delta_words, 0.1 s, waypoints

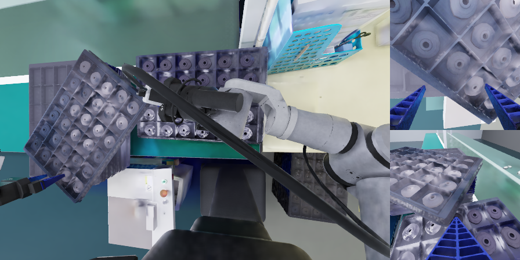R -241 482 99, -91 35 20, 20 -3 98, 0. L -600 465 -166, 17 97 19, 97 -20 11, 103. Camera 721, -20 98 -1, 98 20 0

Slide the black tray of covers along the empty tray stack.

R away 2 tipaway 1 L right 10 near 10 tipaway 2 ccw 1
